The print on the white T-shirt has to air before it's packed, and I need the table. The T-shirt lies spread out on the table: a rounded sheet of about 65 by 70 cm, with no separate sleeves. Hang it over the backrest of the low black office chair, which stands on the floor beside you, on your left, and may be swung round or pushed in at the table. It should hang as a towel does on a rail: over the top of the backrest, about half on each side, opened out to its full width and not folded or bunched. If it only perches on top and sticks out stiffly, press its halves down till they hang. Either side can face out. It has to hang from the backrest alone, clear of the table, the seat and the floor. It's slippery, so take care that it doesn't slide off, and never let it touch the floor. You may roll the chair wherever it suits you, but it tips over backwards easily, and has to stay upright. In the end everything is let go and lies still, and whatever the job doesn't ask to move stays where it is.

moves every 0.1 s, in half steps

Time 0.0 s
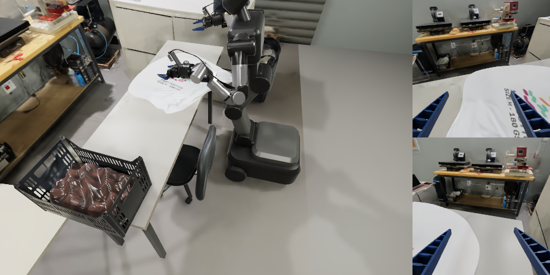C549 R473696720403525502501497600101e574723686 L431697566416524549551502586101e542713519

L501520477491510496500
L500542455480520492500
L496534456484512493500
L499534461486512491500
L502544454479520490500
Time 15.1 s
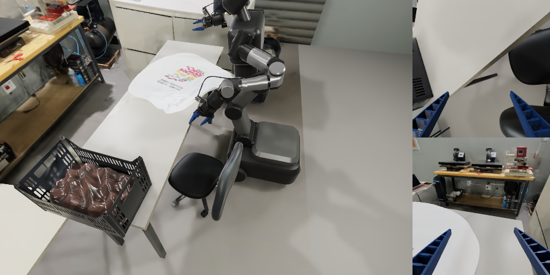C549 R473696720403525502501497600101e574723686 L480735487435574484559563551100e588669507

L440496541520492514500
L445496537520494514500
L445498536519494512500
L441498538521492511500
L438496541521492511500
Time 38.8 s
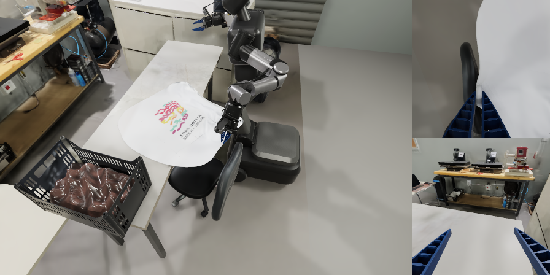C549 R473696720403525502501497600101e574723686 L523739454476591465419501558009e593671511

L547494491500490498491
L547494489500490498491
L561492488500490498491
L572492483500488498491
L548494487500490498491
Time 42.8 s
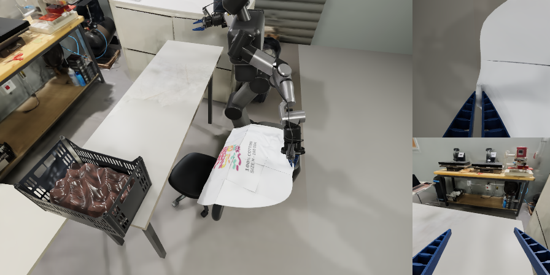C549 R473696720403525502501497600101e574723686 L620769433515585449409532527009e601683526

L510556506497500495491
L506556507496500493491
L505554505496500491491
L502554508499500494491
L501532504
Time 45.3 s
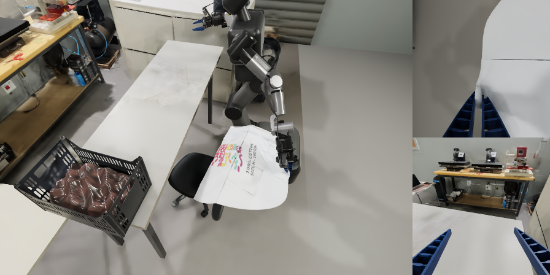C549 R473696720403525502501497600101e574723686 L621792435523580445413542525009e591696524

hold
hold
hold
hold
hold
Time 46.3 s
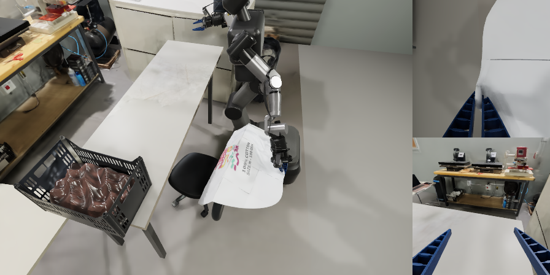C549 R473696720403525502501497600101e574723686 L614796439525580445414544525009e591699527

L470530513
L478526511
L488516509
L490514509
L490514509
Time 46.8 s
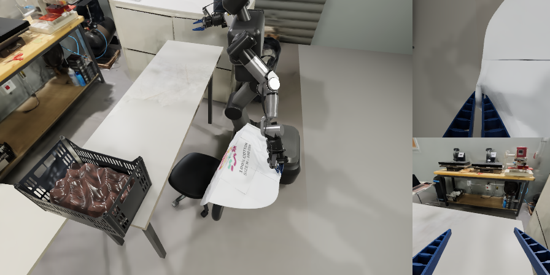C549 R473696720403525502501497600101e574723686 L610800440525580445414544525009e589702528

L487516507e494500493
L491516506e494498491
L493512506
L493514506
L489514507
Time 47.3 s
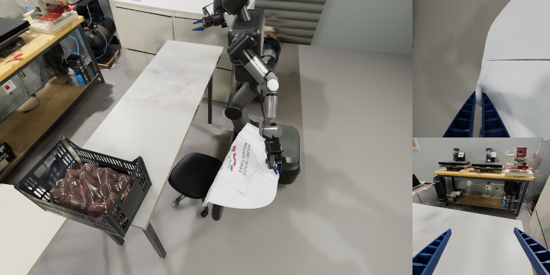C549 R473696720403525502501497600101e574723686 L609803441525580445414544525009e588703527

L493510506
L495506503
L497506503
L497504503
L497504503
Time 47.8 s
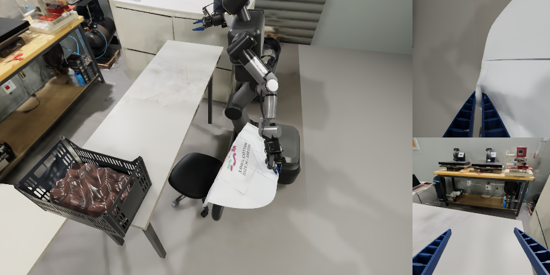C549 R473696720403525502501497600101e574723686 L608803441525580446414544525009e587703527

L496502501
hold
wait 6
L500500500500500500537
L500500500500500500537
L500500500500500500527
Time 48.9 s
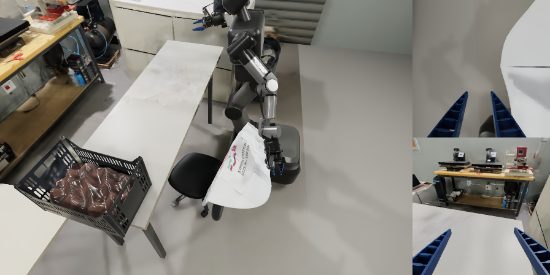C549 R473696720403525502501497600101e574723686 L608804442524580446414544526041e587703527

L500500500500500500508
hold
hold
hold
L505458486500500500522
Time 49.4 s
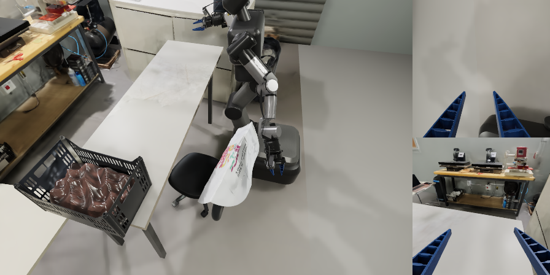C549 R473696720403525502501497600101e574723686 L608803441524581446414543526050e588702527

L508416473500500500522
L508394463498500499529
L500394463500500498519
L488394460498500499526
L487392460498500499518
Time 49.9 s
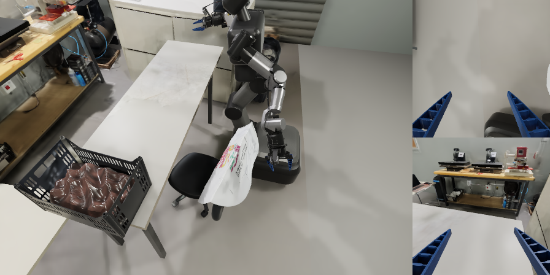C549 R473696720403525502501497600101e574723686 L606778434525581447414543525095e597690527

L492436475498500500510e515460486
L501476487
L504498501
L501496498
hold
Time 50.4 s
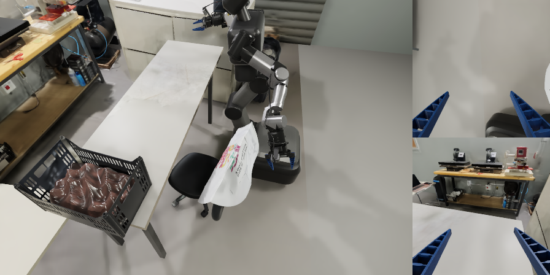C549 R473696720403525502501497600101e574723686 L606773432525581446413543525100e599686525

hold
hold
hold
hold
hold
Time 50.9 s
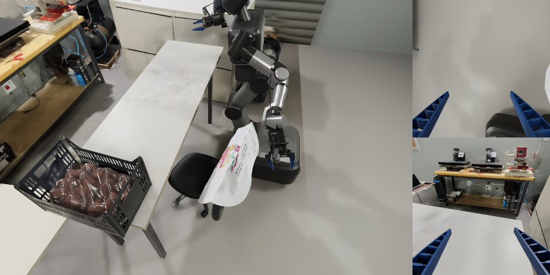C549 R473696720403525502501497600101e574723686 L606773432525580446414544525100e599686525

hold
hold
hold
hold
hold
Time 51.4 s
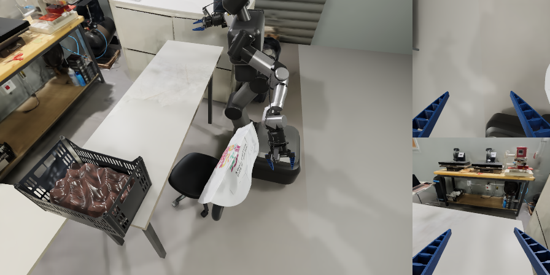C549 R473696720403525502501497600101e574723686 L606773432525580446414544525100e599686525

done
